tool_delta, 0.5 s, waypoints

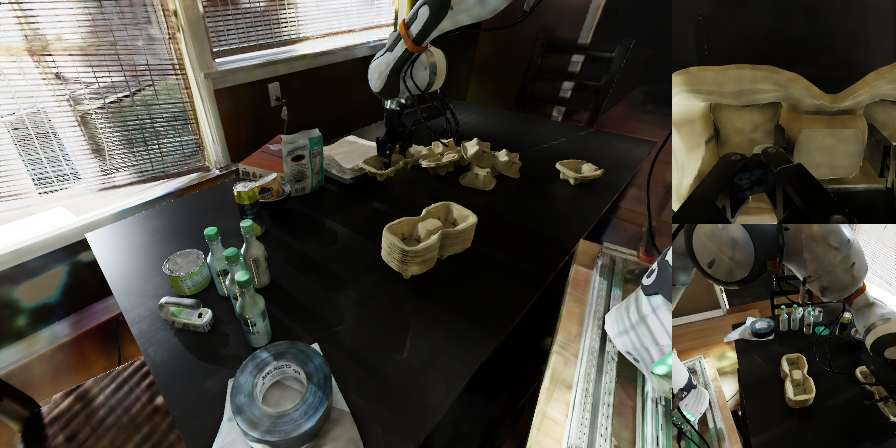R 159 437 908, 0 100 0, -78 0 -63, 58. Camera 540, -2 58 81, 100 4 0

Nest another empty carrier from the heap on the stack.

R621578441500501508460
